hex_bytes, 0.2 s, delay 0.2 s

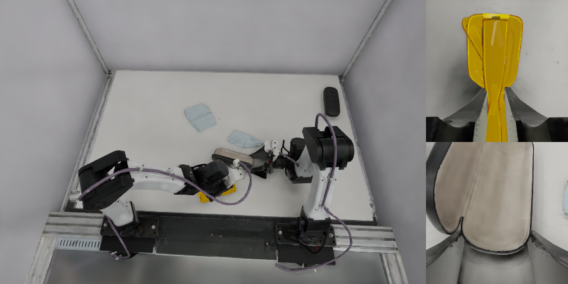R 132 943 440, -98 12 16, 16 0 99, 60. L 8 942 324, 52 83 22, 39 0 -92, 17. Camera 960, -1 87 49, 100 2 0

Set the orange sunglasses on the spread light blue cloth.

80080080080080080066288380373D8057F6804E48
